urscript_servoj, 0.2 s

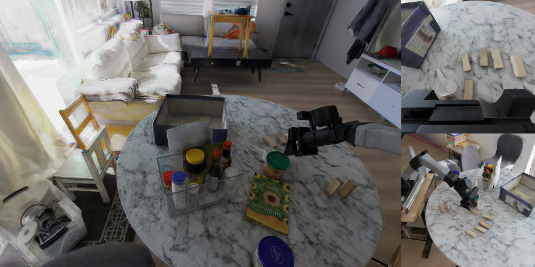R joints -21 137 112 -24 -2 11, 557 -194 52, 63 -19 -75, -46 -87 -16, 55. Camera 370 455 587, 59 -51 -62, -63 -78 5
servoj([-0.3632, 2.3980, 1.9605, -0.4116, -0.0435, 0.1997])
rq_move(66)

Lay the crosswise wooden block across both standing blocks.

servoj([-0.3683, 2.3904, 1.9508, -0.3766, -0.0699, 0.2196])
